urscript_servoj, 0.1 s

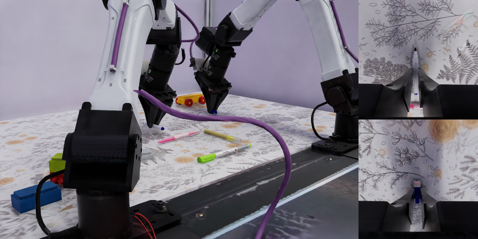R joints 2 113 73 -22 5 9, 434 -297 17, 47 -6 -88, -13 -99 0, 12. L joints -47 131 105 -44 -22 -43, 374 -30 29, 50 2 -87, 0 -100 -2, 8. Camera -381 498 258, 75 -62 -24, -63 -77 0
servoj([0.0336, 1.9761, 1.2692, -0.3825, 0.0840, 0.1550]) # right
rq_move(219) # right
servoj([-0.8182, 2.2907, 1.8299, -0.7647, -0.3828, -0.7465]) # left
rq_move(231) # left

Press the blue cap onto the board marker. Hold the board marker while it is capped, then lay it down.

servoj([0.0496, 1.9050, 1.3668, -0.5608, 0.0857, 0.1814]) # right
rq_move(255) # right
servoj([-0.8005, 2.1226, 1.8234, -0.8582, -0.2834, -0.7509]) # left
rq_move(255) # left
